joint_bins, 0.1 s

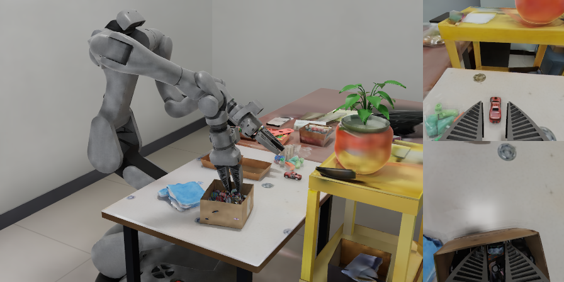R joints 47 -59 -137 -114 46 -38 33, 502 -225 67, 17 18 -97, 98 -12 15, 25. L joints 68 16 17 -133 -52 67 49, 583 93 111, 82 -11 -57, -13 -99 0, 37. Camera 965 -1730 818, -32 88 -34, 94 34 0

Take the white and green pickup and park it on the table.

132 126 128 126 127 127 131 38 128 128 128 128 128 128 128 81
